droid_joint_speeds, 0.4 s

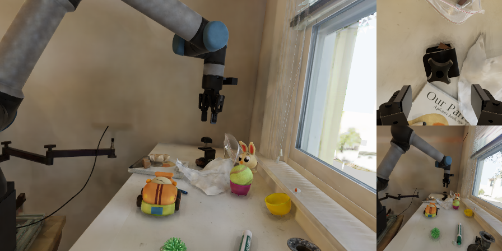R joints -170 -64 84 -109 -90 357, 618 248 184, 0 0 -100, 23 -97 0, 56. Camera 327 -557 267, 26 96 -13, 97 -25 9

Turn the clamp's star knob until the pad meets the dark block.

[0.00, 0.01, -0.01, 0.00, 0.00, 0.00, 0.33]
